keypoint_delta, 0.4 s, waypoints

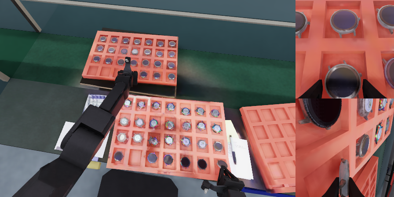R 318 691 -2, 14 57 81, 10 -82 57, 10. L -97 701 480, 7 70 71, 99 0 -10, 45. Camera 795, 0 90 43, 100 0 0

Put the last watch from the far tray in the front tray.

R500500500501495504499505496 L502503505494501501503501499
